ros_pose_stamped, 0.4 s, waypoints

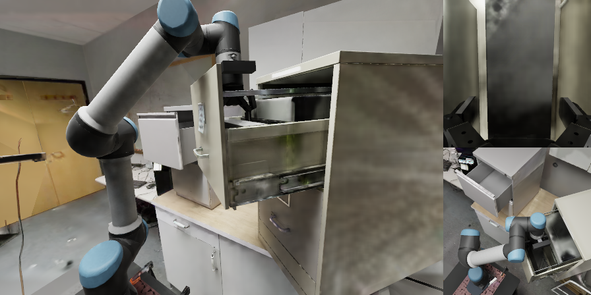R 314 -314 614, -8 -10 -99, -77 63 0, 85. Camera -163 -590 669, 80 55 -23, 55 -83 -6
pose: {position: {x: 0.3143, y: -0.3138, z: 0.6136}, orientation: {x: 0.427, y: -0.902, z: 0.026, w: 0.056}}
gripper: {position: 0.0847}

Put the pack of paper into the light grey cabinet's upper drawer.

pose: {position: {x: 0.3142, y: -0.3135, z: 0.5973}, orientation: {x: 0.427, y: -0.902, z: 0.027, w: 0.056}}
